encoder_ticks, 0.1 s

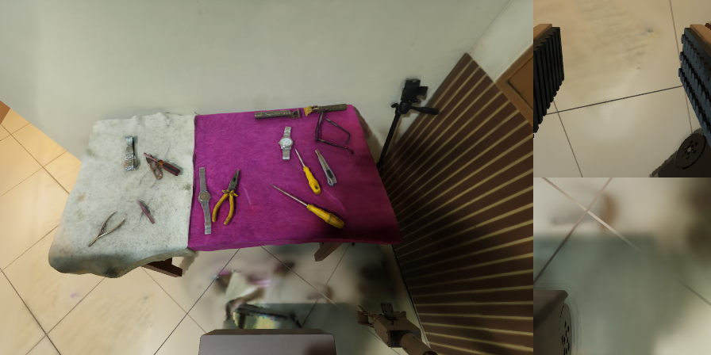R joints 106 -95 57 77 -32 -51 -134, 335 -337 -271, 34 -2 -94, -1 -100 2, 76. L joints -82 7 55 -78 -97 84 -31, 476 790 87, 0 0 -100, 63 -78 0, 41. Base. Head 0 61. Camera 342 0 578, 49 0 -87, -1 -100 0
3254,964,2696,2927,1680,1465,529,76,1115,2130,2671,1163,948,3004,1700,41,0,0,2048,2048,2739

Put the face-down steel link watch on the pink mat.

3254,964,2696,2927,1680,1465,529,76,1114,2130,2671,1163,948,3004,1699,40,1,-5,2035,2048,2739
